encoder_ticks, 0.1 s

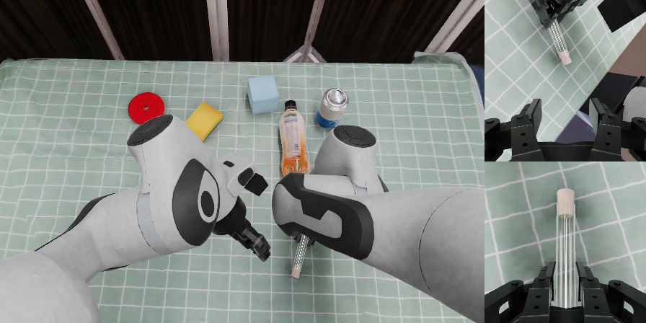R joints -2 18 13 -140 6 137 153, 381 -149 27, -36 7 -93, 21 98 -1, 19. L joints 26 -3 -51 -145 -47 126 0, 333 -27 160, -32 -47 -82, -50 -66 57, 46. Camera 244 -5 843, 36 2 -93, 8 -100 1
2022,2253,2197,457,2117,3604,3787,19,2345,2011,1462,401,1511,3479,2051,46

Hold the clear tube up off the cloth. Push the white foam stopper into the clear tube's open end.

2021,2259,2197,459,2118,3610,3785,0,2345,2011,1463,401,1511,3478,2052,46
